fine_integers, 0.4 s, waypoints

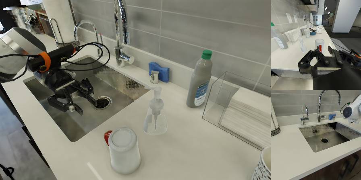R 384 -127 138, 0 -97 -22, -100 -1 0, 41. Camera 221 -470 463, 58 53 -61, 65 -76 -4
38359,-12708,13846,13796,-13661,10947,4136

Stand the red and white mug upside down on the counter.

38417,-12807,13910,13803,-13689,10946,4209
